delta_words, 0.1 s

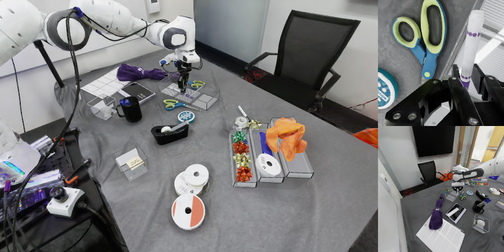R -64 586 900, -10 98 -17, 24 19 95, 23. Camera 632, -4 68 73, 100 6 0

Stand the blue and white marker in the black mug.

R right 3 down 9 away 4 tipaway 1 ccw 1 tipright 1 open 1
